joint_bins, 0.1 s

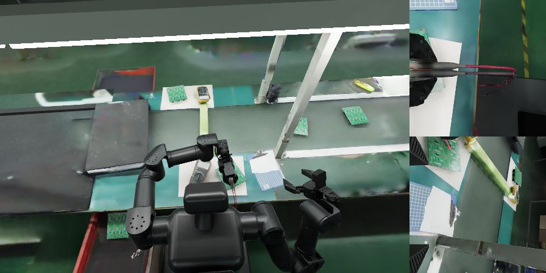R joints 25 -20 -76 -154 -1 75 96, 267 -439 231, 75 34 -56, 39 -92 -3, 108. L joints -80 6 -89 -82 4 -10 -80, 308 -162 86, -26 -24 -94, -10 97 -23, 24. Camera -199 1 1319, 55 -2 -83, -6 -100 -1

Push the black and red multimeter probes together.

128 128 128 128 128 128 128 255 128 128 128 127 128 128 128 0
